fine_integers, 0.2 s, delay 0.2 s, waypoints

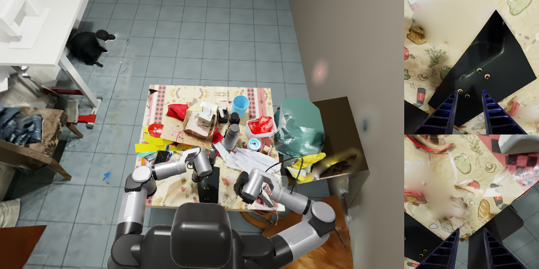R 254 -232 84, 0 0 -100, -71 -71 0, 35. L 359 -25 68, 0 1 -100, 71 -70 0, 35. Camera 74 -24 1274, 42 1 -91, 3 -100 1
25400,-23200,8411,29023,-12004,-34,3494,35882,-2480,6798,-28962,-12048,-28,3507

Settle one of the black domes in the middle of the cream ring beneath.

done
